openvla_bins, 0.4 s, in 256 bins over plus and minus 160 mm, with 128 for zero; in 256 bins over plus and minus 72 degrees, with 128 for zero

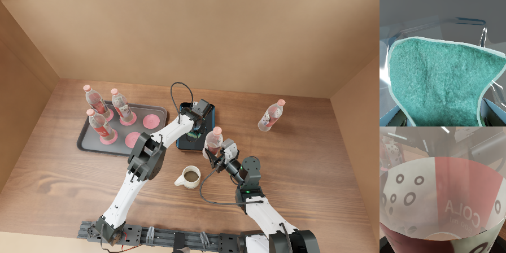R 94 80 775, -58 -61 53, 81 -50 31, 62. L 29 -1 1002, 6 11 99, 97 23 -8, 59. Camera 895, 2 -48 -88

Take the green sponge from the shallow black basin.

128 128 128 128 128 128 127 123 126 108 125 126 130 78
